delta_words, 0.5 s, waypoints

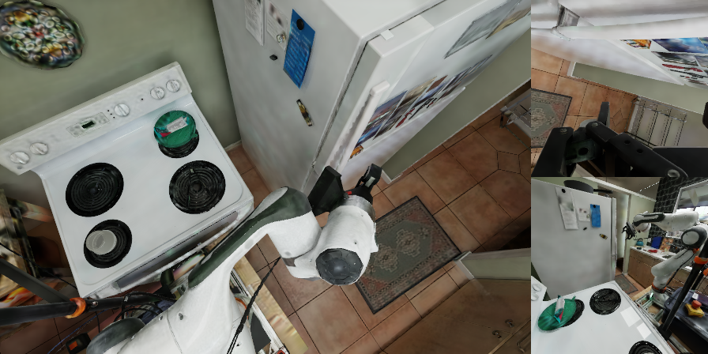R 256 648 224, 41 65 64, 35 -76 54, 87. Camera 1073, 0 94 35, 100 0 0

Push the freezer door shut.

done
